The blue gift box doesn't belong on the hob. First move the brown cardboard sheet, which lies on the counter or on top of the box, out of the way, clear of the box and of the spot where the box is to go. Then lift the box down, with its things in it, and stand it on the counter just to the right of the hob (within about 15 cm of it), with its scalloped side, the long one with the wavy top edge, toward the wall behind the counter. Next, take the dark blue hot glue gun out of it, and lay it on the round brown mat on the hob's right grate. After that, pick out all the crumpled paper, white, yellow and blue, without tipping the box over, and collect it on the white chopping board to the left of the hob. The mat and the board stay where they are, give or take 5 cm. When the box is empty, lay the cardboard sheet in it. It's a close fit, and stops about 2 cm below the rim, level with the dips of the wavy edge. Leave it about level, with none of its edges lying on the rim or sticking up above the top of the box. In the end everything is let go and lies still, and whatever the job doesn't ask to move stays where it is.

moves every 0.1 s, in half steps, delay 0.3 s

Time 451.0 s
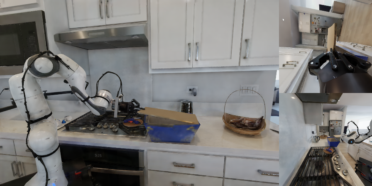C510 R507567474595510471487599492006e378494419

R530506600499484502494
R530506567500490500494
R527506547500492500494
R525506533
R523504525
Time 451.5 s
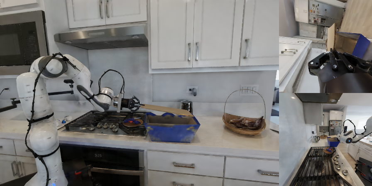C510 R507566495598513484485598488006e383494423

R523504523
R522504521
R521504517
R517506510
R512504505
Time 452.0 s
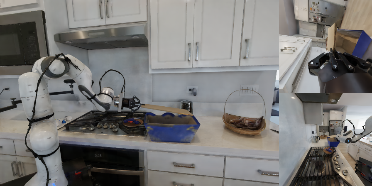C510 R508567498598513486485598487006e385495425

R504502501
hold
R497498497
R495498497
R495498497
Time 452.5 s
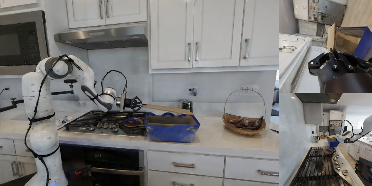C510 R511568501598514487485598487006e388495426

R495498497
R495498497
R495498497
R495498497
R497498497
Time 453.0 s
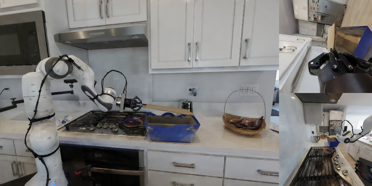C510 R511567501598514487485598488006e388495426

R497498497
R497498497
R497500497
R497500497
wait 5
R507516496
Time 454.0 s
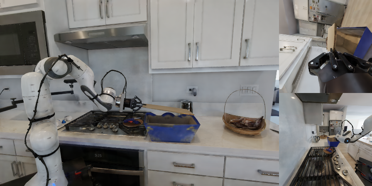C510 R511567500598513487485598488006e387495426

R514530492498500501494
R518544491
R523552494
R525556500
R523554502
R522546507
R520534507
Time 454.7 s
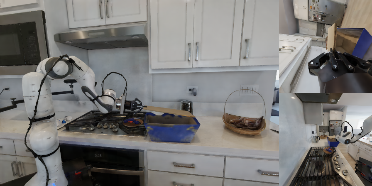C510 R512572498598513488485598487006e389496427

R521526509501502496494
R523518510
R523518510503502495494
R523518508505504495494
R521520509509504494494
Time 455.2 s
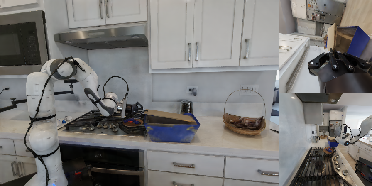C510 R513579498598514489484598487006e393497429

R519520509511504495494
R519522509513504495494
R517520510515504494494
R517520508515504494494
R517522508515506494494
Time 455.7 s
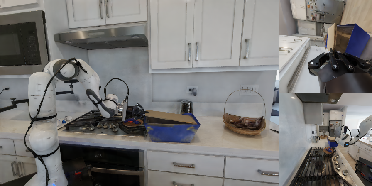C510 R515582498599513490486599492006e395498430

R517516508509504496494
R515510509505504495494
R515506509
R515502509
R513502509
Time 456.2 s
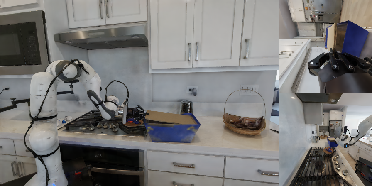C510 R515585498599513490487599501006e397498432

R513500509
R511502510
R506504509
R503504505
hold
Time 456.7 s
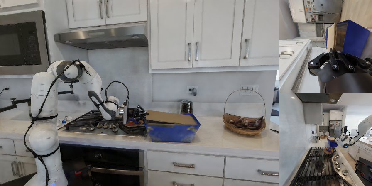C510 R516585499599512489489599502006e398499432

hold
R498498499
R498496499
R498496499
R498496499
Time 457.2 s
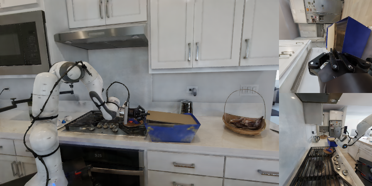C510 R517586500599510488490599501006e400500434

R498496499
R498496499
R498498499
R498498499
R498498499
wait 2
R497502497
R497502497
R497504497
R497504497
R496504493499498504494
R497502488
R497500490502498514514
R498498492502498522505
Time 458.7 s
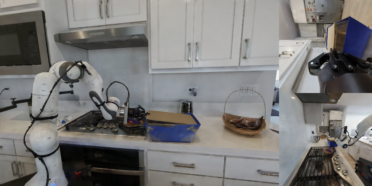C510 R517585500599511489490599502006e400500433

R497498495502498532515
R498494492501500535506
R495488495500502533510
R489486499499502529500
R484490502498502525500
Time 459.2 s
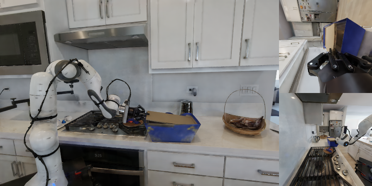C510 R516586499597524491476597504021e396498430

R480492503497500521500
R480494501499500521500
R479494499499500519500
R478476495498502515500
R476458494496502509500
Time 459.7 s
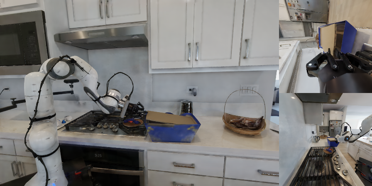C510 R512584499592538492463593505023e391496426

R481440499496500509500
R487432505494496510500
R500438515493488522500
R516448521494480533500
R536458526494476541500
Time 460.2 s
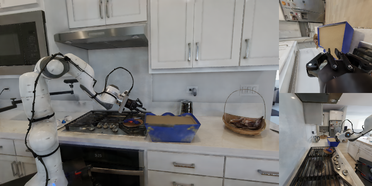C510 R508577500589544492456590506023e386495423

R551466530493474543500
R559472534493472543500
R563476543493470543500
R564484547493470543500
R563488552493470543500
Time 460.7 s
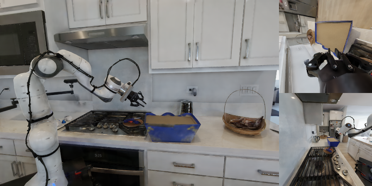C510 R510566503578562501438578499023e383494420

R553498546493474535500
R544504542491480529500
R529512534493486520500
R519516526493492514500
R513518517495496512500
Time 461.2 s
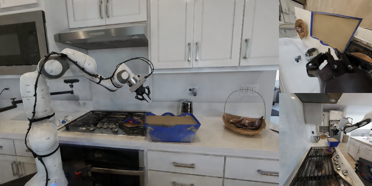C510 R518560507561578512423562487023e390495422

R507520513494498510500
R507518511494498510500
R506518509494498508500
R506514509496498507500
R506512507
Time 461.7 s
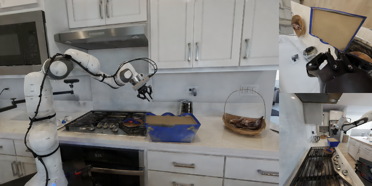C510 R520559510557581513421558484023e394496425

R503506505
hold
hold
R496496499
R495498497
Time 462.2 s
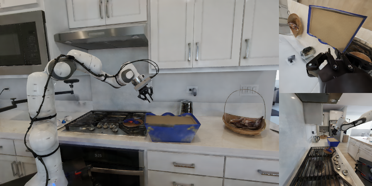C510 R522562511554583512419555482023e396497426

R495498497
R497498497
R497500495
R497500495
R497500495
R497500495
R497500495
R497500495
R497502497
R497502497
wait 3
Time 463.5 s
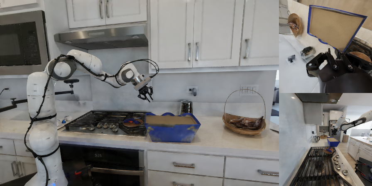C510 R521561511554583512419555481023e396497426

hold
hold
hold
hold
hold
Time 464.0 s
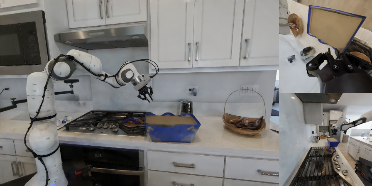C510 R521561511554584512419555481023e396497426

hold
hold
hold
hold
hold
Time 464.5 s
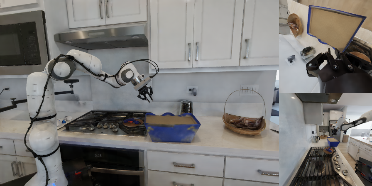C510 R521561511554584512419555481023e396497426

hold
hold
hold
hold
hold
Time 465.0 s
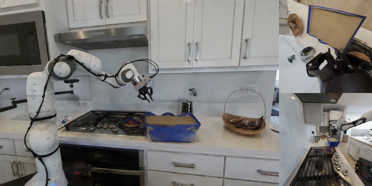C510 R521561511554584512419555481023e396497426

done
